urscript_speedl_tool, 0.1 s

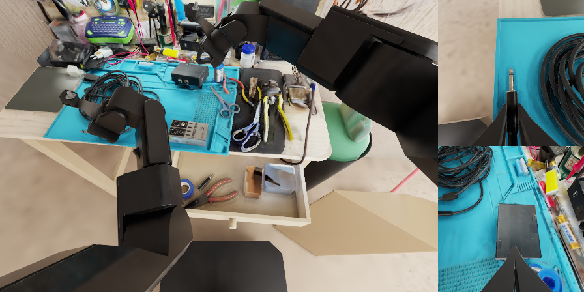R -55 365 499, -63 74 22, 34 1 94, 0. L -327 446 303, -70 71 7, 12 3 99, 13. Base. Camera 469, 0 87 50, 100 0 0

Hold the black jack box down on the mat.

speedl(in_tool([-0.017, 0.028, -0.007, -0.07, -0.05, 0.01]), a=5) # right
rq_move(255) # right
speedl(in_tool([0.058, 0.004, -0.055, -0.04, -0.02, -0.15]), a=5) # left
rq_move(255) # left
set_base([0.000, 0.000, 0.00])
